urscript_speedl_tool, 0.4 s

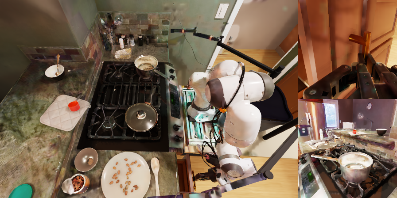R 285 1009 102, -66 75 -8, 75 66 -2, 11. Camera 878, 0 82 57, 100 0 0

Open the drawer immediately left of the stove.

speedl(in_tool([-0.007, 0.075, -0.062, 0.00, -0.01, 0.00]), a=5)
rq_move(255)
